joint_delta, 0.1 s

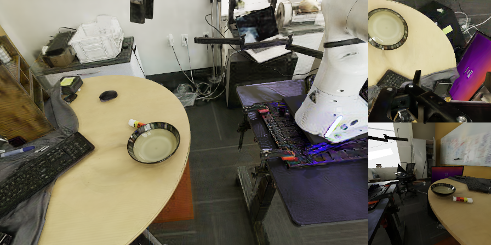R joints 3 -26 0 -132 15 122 1, 482 63 513, 27 23 -94, 7 96 25, 88. Camera 432 450 634, 1 -71 -70, -99 9 -11

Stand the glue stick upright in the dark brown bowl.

R482562488510488518501500
